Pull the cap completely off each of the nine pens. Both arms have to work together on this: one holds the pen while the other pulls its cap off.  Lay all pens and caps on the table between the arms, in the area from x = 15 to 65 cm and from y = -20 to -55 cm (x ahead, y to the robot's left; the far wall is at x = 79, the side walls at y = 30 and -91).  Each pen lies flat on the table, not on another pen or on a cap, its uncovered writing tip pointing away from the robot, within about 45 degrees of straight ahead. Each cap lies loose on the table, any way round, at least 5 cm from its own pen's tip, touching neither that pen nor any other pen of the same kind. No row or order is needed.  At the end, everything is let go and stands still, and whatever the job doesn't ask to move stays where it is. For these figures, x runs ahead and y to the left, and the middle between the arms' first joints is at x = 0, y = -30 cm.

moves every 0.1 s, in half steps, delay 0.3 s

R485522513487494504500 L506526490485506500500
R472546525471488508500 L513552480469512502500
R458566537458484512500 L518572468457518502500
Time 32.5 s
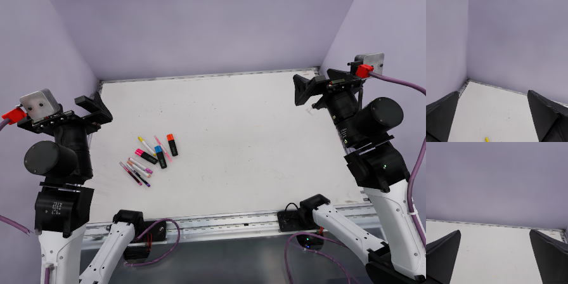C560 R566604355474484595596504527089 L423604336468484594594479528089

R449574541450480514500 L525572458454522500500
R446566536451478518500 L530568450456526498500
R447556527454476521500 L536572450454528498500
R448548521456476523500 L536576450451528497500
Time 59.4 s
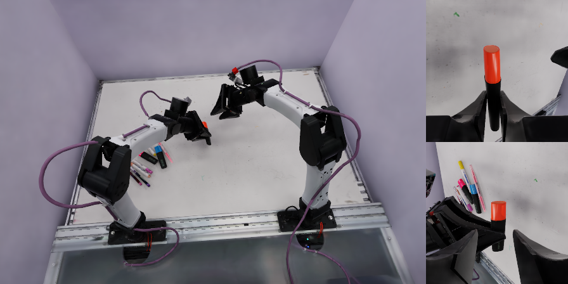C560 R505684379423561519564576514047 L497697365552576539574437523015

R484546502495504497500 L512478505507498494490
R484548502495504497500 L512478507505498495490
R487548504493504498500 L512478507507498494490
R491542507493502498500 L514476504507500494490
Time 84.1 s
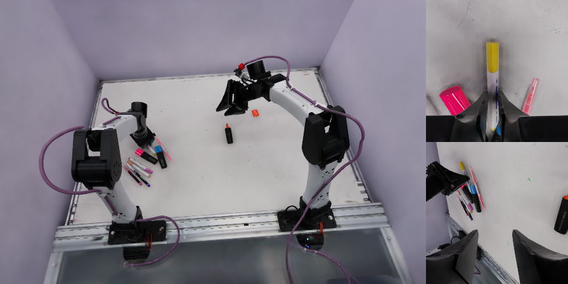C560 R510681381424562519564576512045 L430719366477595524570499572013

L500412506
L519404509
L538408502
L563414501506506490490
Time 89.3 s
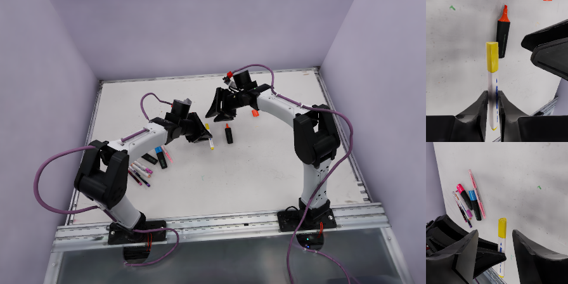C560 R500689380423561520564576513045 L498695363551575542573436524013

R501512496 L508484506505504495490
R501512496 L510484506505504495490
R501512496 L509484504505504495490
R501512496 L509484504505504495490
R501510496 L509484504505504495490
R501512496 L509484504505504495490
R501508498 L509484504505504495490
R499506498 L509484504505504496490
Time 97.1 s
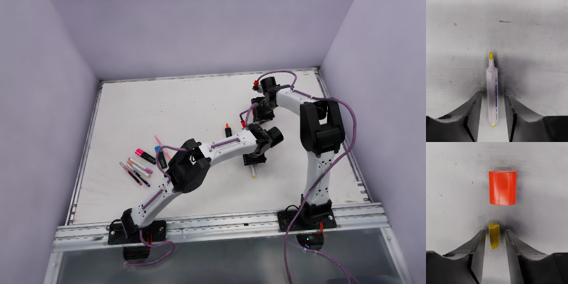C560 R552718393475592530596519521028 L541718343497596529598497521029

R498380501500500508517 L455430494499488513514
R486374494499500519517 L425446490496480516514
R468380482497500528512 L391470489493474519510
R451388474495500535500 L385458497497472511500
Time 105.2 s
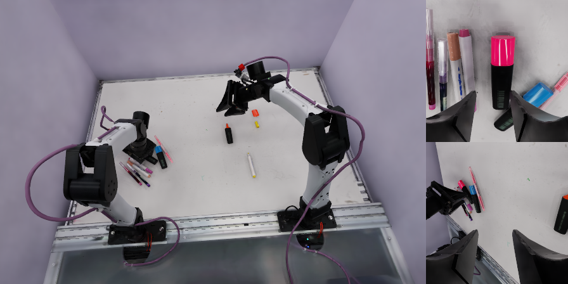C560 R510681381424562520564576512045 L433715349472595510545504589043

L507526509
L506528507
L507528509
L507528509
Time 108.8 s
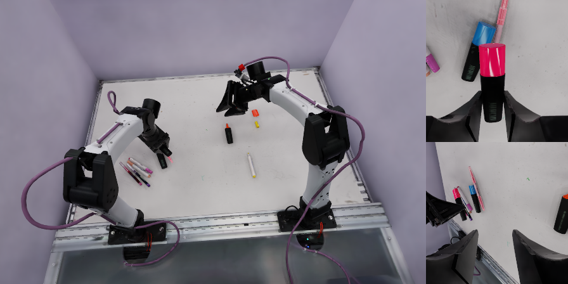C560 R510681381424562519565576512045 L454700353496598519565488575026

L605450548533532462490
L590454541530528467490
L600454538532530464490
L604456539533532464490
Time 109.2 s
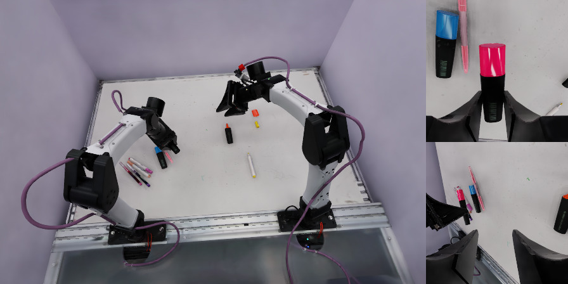C560 R510681381424562519565576512045 L463698356509596525570476567026

L592462532529528469490
L599464528530530467490
L606466529532532464490
L589470523529528469490
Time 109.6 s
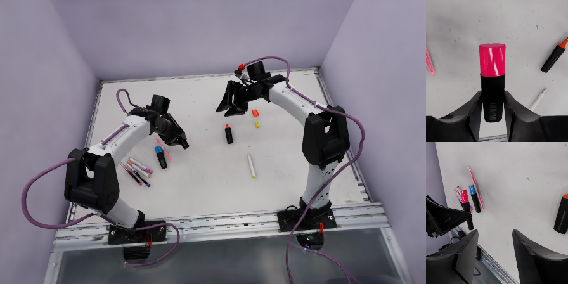C560 R510681381424562519565576512045 L473695360524591533574461555026

L601468526532530466490
L606466529534532466490
L592470524531528469490
R485514498 L594474524524524475490
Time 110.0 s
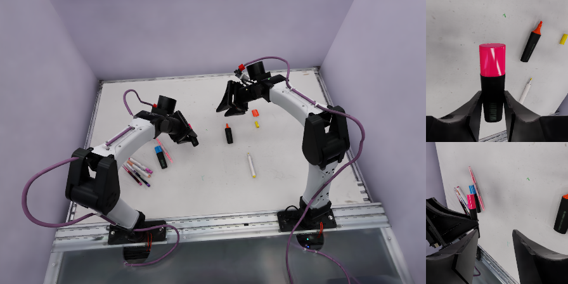C560 R510681381424562519565576512045 L483693362537584539574448543026

R474524495 L587482521517518481490
R465532493 L586486519514514484490
R467524501 L574480519512512484490
R470524511506502500500 L550476521513508486490
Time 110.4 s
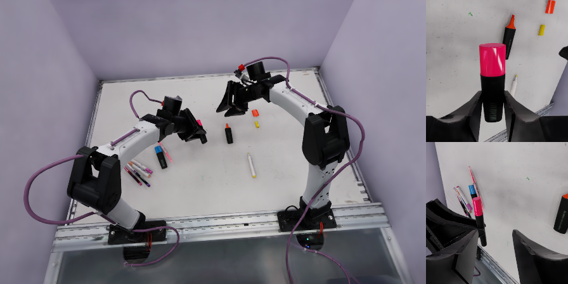C560 R510682380424562519565575511045 L492691364547577544572438530026

R476524517506504500500 L531474522513506486490
R478530519506506498500 L524478520511506489490
R480534516503506497500 L521484517510506491490
R480536516503506497500 L518490514508506492490
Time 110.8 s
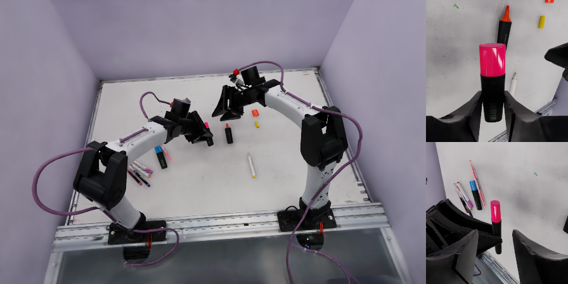C560 R506684377423561517563576512045 L498694363550576542573438527026

R480538516501506498500 L515494510509508493490
R480540516501506496500 L511498509507508494490
R482538516501504496500 L512500507507508494490
R488532516501504496500 L514500506507508494490
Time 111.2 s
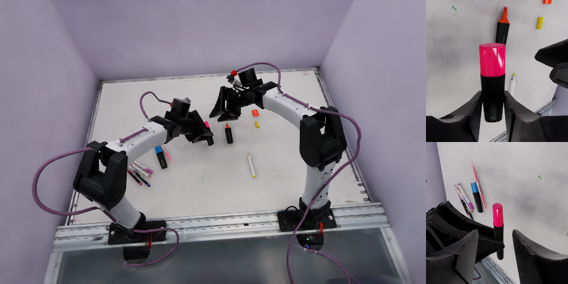C560 R503685377422561518563577513045 L498694363550576542573437526026

R492526517503504497500 L514498506506506492490
R495524518503506497500 L517494510506506492490
R495524518503506497500 L517492510506506492490
R495524518501506498500 L517492510506506492490
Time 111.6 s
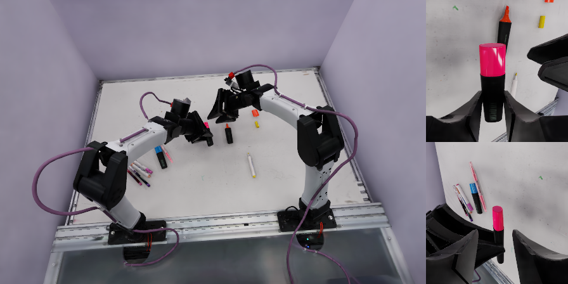C560 R502687376423561517563576513045 L497695363550576542574438525026

R494520516501504498500 L518490512506506492490
R494520516 L518492512506506492490
R496520516 L518490512506506492490
R494520516 L518492512506506492490
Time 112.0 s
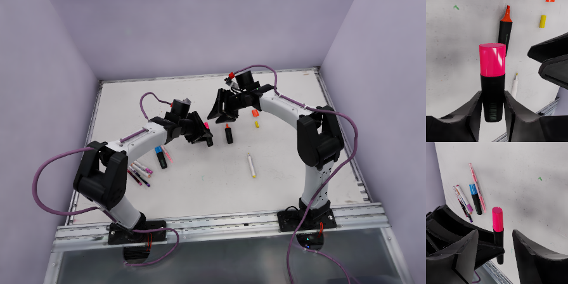C560 R501688377423561518563577513045 L497695363550576542574438525026

R496520516 L518492512506506492490
R496522516 L518492512506506492490
R496522516 L517492510506506492490
R496520516 L518492512506506492490
R496520516 L517490510506506492490
R496522516 L515490508504506493490
R496520516 L515490508504506493490
R496520516 L516490506504504493490
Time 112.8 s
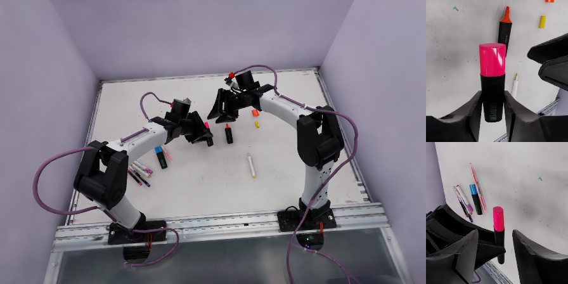C560 R501688377423561518563577513045 L498695363550576542574438525026

R496522516 L516490506504504493490
R496522516 L516488506504504491490
R496520516 L517488508504504491490
R496522516 L516488506504504491490
R496522516 L516488506504504493490
R496522516 L516490506504504493490
R494520516 L516490506504504493490
R496520516 L516488506504504491490
R496518516 L516488506504504491490
R496514514 L516488506504504493490
R496512514 L516490506504504493490
R496512516 L516490506504504493490
R496512514 L516490506504504493490
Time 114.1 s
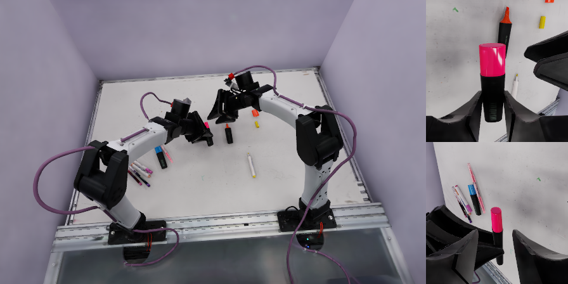C560 R501689377423561517563576512045 L498695363550576542574438524026

R496512514 L516490506504504493490
R481528514 L509494504503502495490
R466542514 L500500500500500500490
R451558510
R441566504
R454554505503504497500
R467538509504506499500
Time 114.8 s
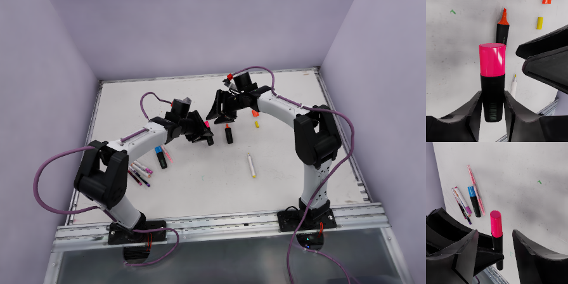C560 R499691377423561517563576512045 L498695364551575543574437523026

R484520517506508498460
R493512519506508498460
R495514518504506499467
R496512514502504499485
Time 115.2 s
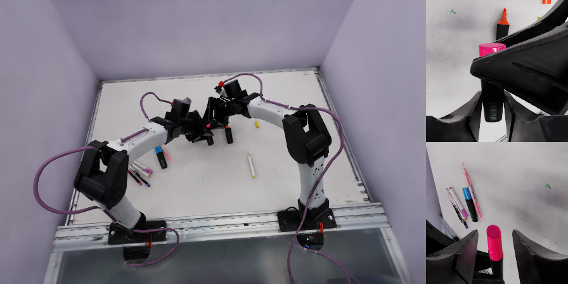C560 R492698375423562516564576513039 L498695364551575543574437523026

R496512514502504499485
R496512514502504499485
R497504534511510501490 L504508478492506500490
R498496552517514501490 L510516460483510499490
R500484575526518503490 L513524436475514499490
R504472596535524505490 L518530416466520497490
R506456617544528508490 L520536395458524497490
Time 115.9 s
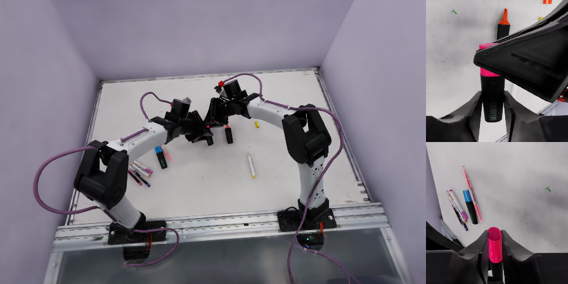C560 R492698376423562517564576513015 L498695364550575543574437524026

R510442639553534510490 L525538373451528495490
R509442637553534510490 L525538375451528495490
R509442635551534511490 L524538377451528495490
R509442635550534509490 L524538377453528495490
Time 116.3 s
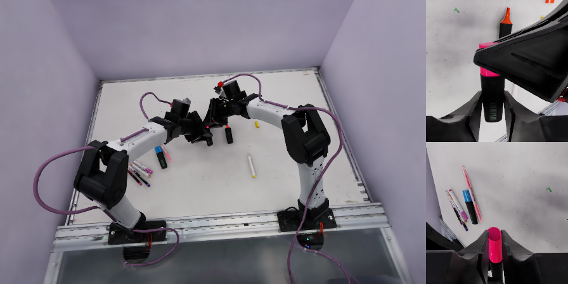C560 R492698376423562517564576513015 L497695363550576542574438524026

R514426639553534512490 L522540365447528496490
R513426615544528510490 L516522396459522495490
R500438612534520509490 L517508418474516495490
R489448615525514508490 L517504427482512495490
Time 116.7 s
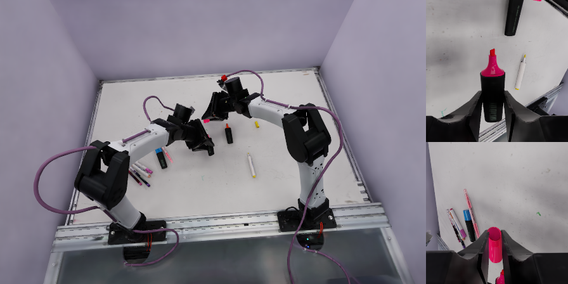C560 R493696387425557533565575517015 L499699352553581525576441528026

R514468600515508496490 L519500472494508510490
R552498573503504481490 L524486518506506521490
R587520538493502467490 L527478565517506533490
R600528522491498461490 L524484593522506542490
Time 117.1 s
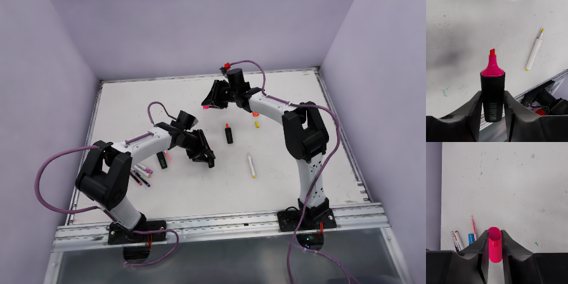C560 R492690401426549546563575522015 L500703341554584511579446530026

R600538509488496458490 L511500590522506548490
R600546501488492456490 L500510583519508553490
R599552499485492454490 L497516578517508553490
R600554495485490454490 L497516580517508553490
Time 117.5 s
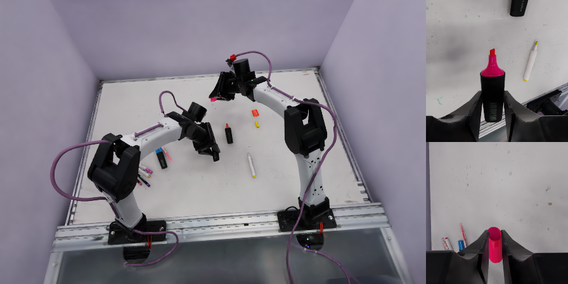C560 R502690408432557546571568520015 L505701350542589515586455524026

R600556495485490454490 L495524578518508555490
R600558495485490454490 L494532574518510555490
R596562494485490454490 L490546561516508551490
R592566493483490455490 L489556551513508546490
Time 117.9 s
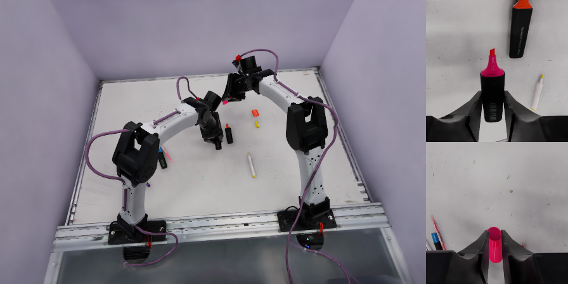C560 R515696408442572539581555518015 L507704364522595521595474519026

R568550491488492466490 L487538529509506533490
R556550493491494474490 L491530521508504521490
R548546495494494479490 L495518512507502510490
R545548498495496483490 L501516512508502506490
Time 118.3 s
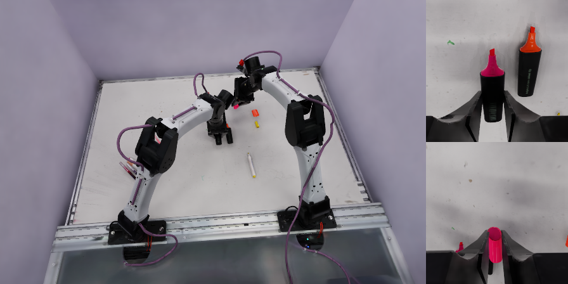C560 R527704407455584532589541518015 L506714373501597526599495514026

R539548497494496485490 L505516511507502504490
R534550495495498489490 L504518507505502503490
R528548496495498491490 L503518503
R522544498498500492490 L502518501
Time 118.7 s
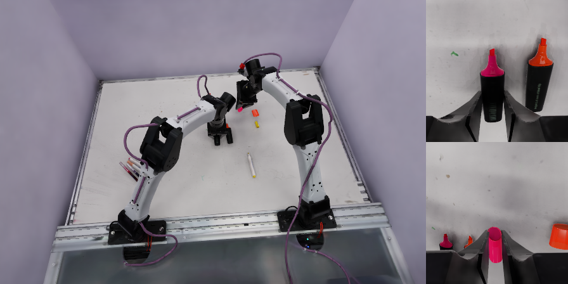C560 R531709407460587529592535519015 L505717375496596527599500513026

R520536505500500494490 L502516501
R519534507 L502516501
R519534507 L500518500
R519536507 L500520500
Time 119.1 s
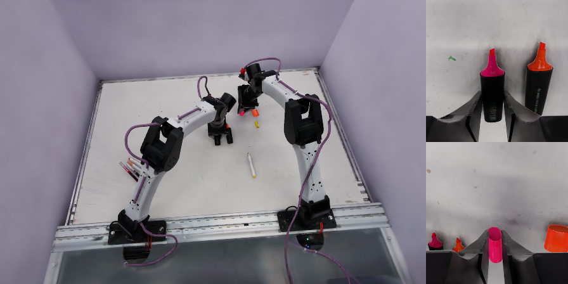C560 R533714405462589526592534519015 L505718375497596528599500513026

R519536507 L499522498
R518530505 L499522498
R518524505 L499522498
R518518505 L499520496
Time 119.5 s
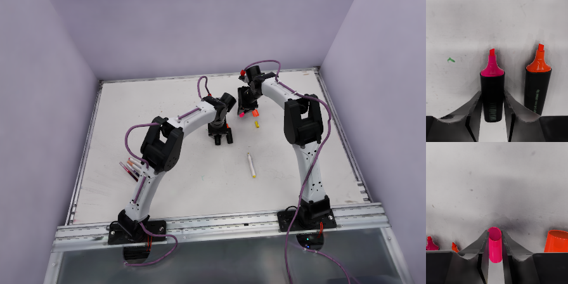C560 R533717405462589527592534519015 L506719376497596529599499513026

R518516505 L499520496
R518516503 L499520496
R518516503 L499520496
R515516502 L499520496
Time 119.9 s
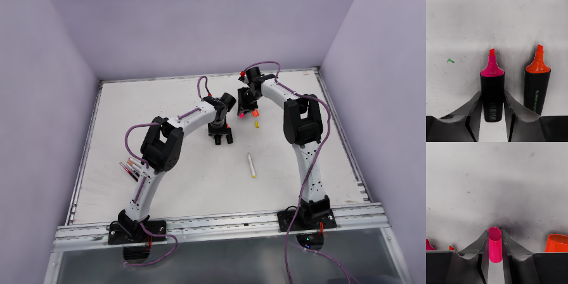C560 R533718405462589527592534519015 L506719376497596529599499513026

R513514501 L499520496
R513514501 L499520496
R513512501 L498520494
R513512501 L496520495
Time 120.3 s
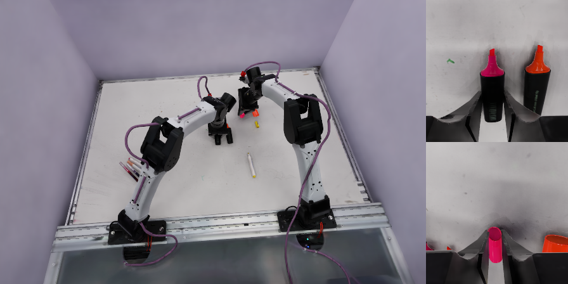C560 R534718406463589527592533519015 L506719376497596529599499513026

R513512501 L496518495
R513512501 L498518494
R513512501 L498518494
R511512501 L498518494
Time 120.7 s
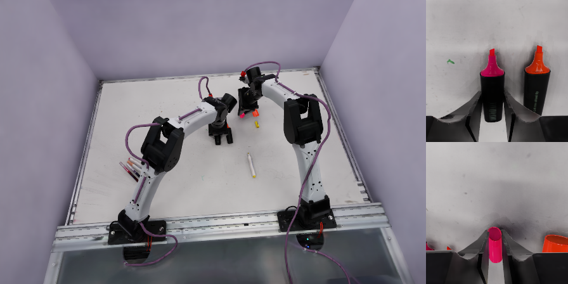C560 R534718406463589527592533519015 L506719376496595531599500512026

R511512501 L498518494
R510512499 L498518494
R508512500 L498518494
R510512499 L498518494
R506504500 L499508496
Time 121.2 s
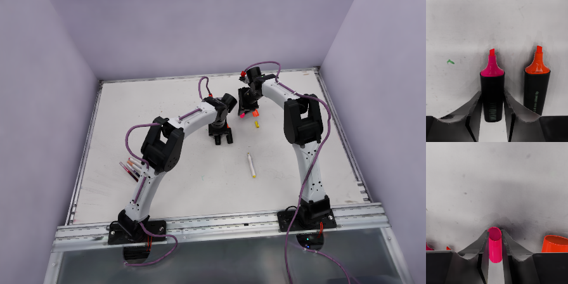C560 R534718406462589527592533520015 L506719376496595531599500512026

R504496499 L499496496
R504492501499500496524 L499492496497500503519
R504488501499500496524 L499488496496500501519
R504470501499500496522 L499470496496500501518
R509456495496502495500 L501450498
R507428496 L502422499
R502402499 L504394501
R492390492498500509508 L485390492501496498495
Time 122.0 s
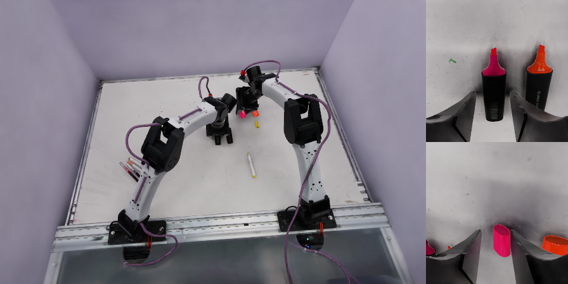C560 R534717406463589527592532520037 L505719376495595530599502512043

R485394477495500518508 L461400478499492498495
R477402455491500527506 L433420461498488499500
R464392446491500534500 L417414457501484498500
R452378441496502538500 L411412463507482494500
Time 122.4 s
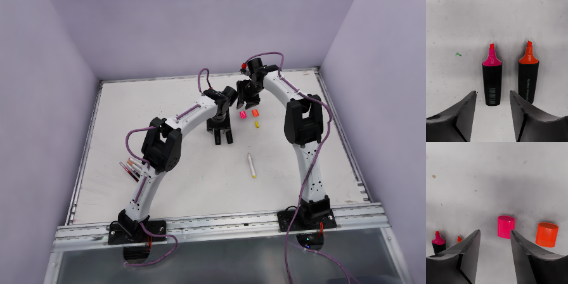C560 R535708408464589528593532520042 L506710376494595529599502512041

R443376437497502542500 L413418472510480491500
R440388434495502543500 L416432476512480490500
R433396438496502545500 L421444477512480490500
R424404438496500545500 L421452477512480490500
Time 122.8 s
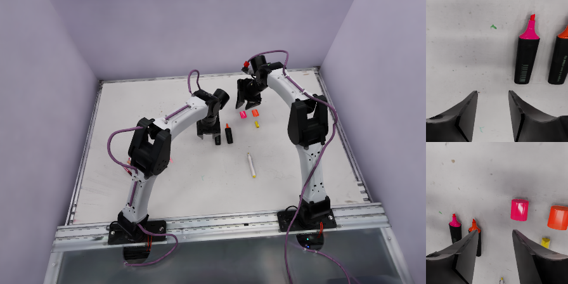C560 R533701402455586523589542517045 L494706368489597524599507516039

R418406436498498544500 L423454476514480490500
R413406435498498546500 L423456476514480490500
R414406437498498546500 L423458478514482490500
R411416442500498544500 L423464478514482490500
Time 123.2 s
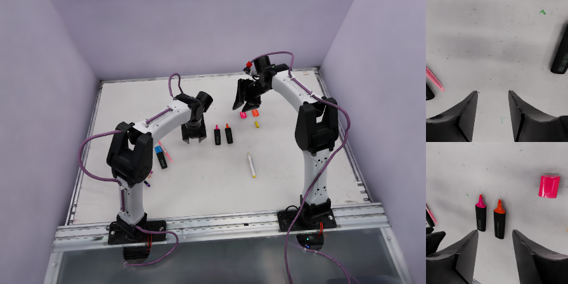C560 R527694393443580521582555513045 L480704361487597522597508523039

R408428447501498541500 L423470478514484492500
R427438462503498532500 L425478475512486492500
R447442475503498524500 L427482475512486492500
R469440492505500519500 L453480488512492492500
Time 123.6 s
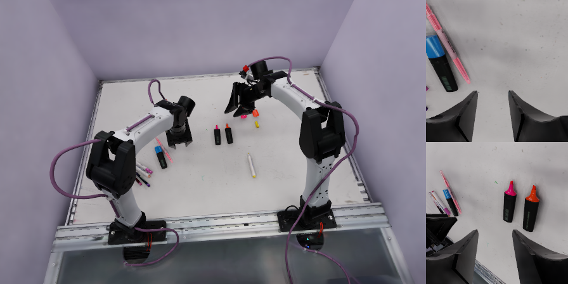C560 R518689384432571519573567511045 L467703355486596523594506532039

R478442494507500517500 L460484490510494493500
R481444491506498515500 L467486495512496492500
R482446488506496513500 L464492489510496493500
R484446486504496513500 L472486495510496493500
